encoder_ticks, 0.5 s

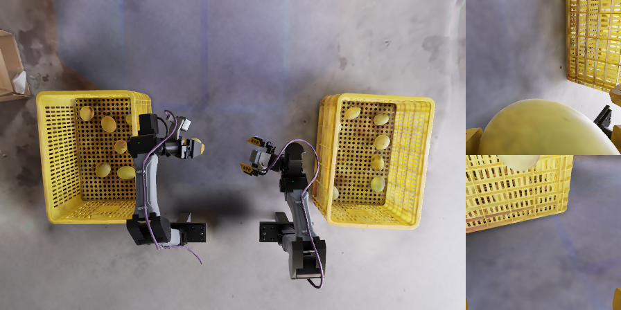R joints 3 95 41 5 -62 -45, 328 -48 310, 27 90 -35, 96 -28 1, 75. L joints 7 116 90 -76 48 18, 357 128 327, -4 -75 -66, -8 -65 75, 65. Camera 489 -1 1500, -14 0 -99, 0 -100 0
2081,3124,2517,2104,1339,1532,75,2125,3363,3073,1189,2593,2248,65

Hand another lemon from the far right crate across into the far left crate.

2052,3113,2532,2003,1312,1465,76,2263,3341,3087,1144,2506,2280,59
